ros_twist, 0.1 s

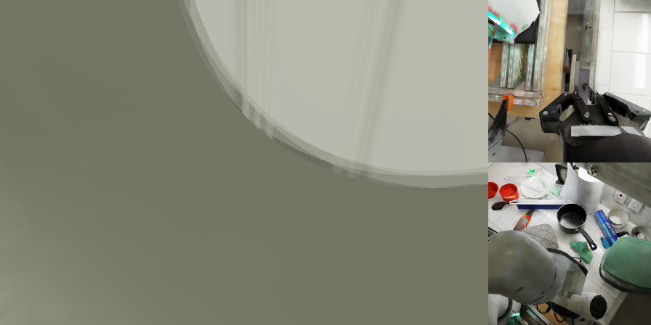R 197 -199 23, -10 36 -93, 99 10 -7, 21. Camera -1058 1280 964, 31 -78 -54, -93 -37 0

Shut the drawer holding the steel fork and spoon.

twist: {linear: {x: -0.050, y: -0.114, z: 0.009}, angular: {x: -0.31, y: 0.09, z: -0.51}}
gripper: {position: 0.000}
